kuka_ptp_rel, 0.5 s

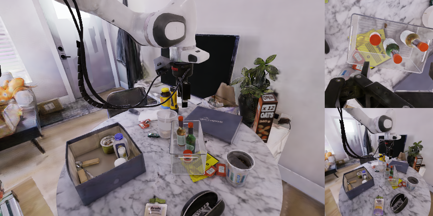R joints -3 22 -9 -96 6 119 31, 657 -112 311, 1 3 -100, 71 70 3, 88. Camera 179 -436 601, 65 59 -48, 64 -76 -7

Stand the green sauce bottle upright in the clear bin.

PTP_REL {A1 0.36, A2 0.11, A3 -0.33, A4 0.20, A5 -0.15, A6 -0.20, A7 -0.02}
